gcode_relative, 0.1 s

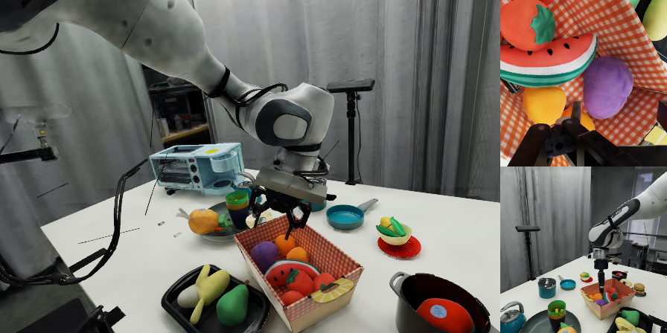R 565 -106 117, -26 30 -92, -42 82 39, 76. Camera 186 -465 464, 66 68 -31, 67 -72 -16

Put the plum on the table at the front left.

G91 G1 X-2.4 Y2.9 Z-9.7 A0.0 B0.0 C0.0 S76.7
